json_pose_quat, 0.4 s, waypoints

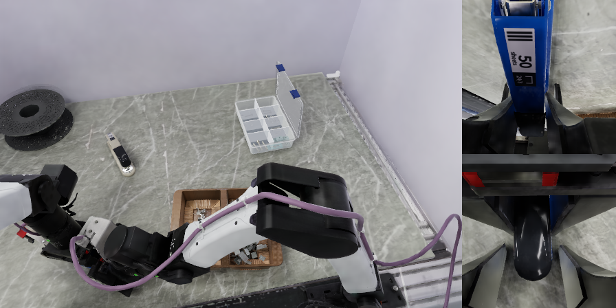R 148 183 19, 36 72 -59, 90 -44 1, 58. L 164 212 37, -8 -16 -98, 90 -43 -1, 27. Camera -137 -12 711, 62 -11 -77, -18 -98 0
{"right": {"position": [0.148, 0.183, 0.019], "rotation": [0.235, -0.757, -0.473, -0.385], "gripper": 0.058}, "left": {"position": [0.164, 0.212, 0.037], "rotation": [0.044, 0.842, 0.532, -0.077], "gripper": 0.027}}

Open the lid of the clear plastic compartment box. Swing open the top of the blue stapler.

{"right": {"position": [0.151, 0.188, 0.015], "rotation": [0.242, -0.754, -0.475, -0.385], "gripper": 0.052}, "left": {"rotation": [0.044, 0.842, 0.533, -0.077], "gripper": 0.021}}
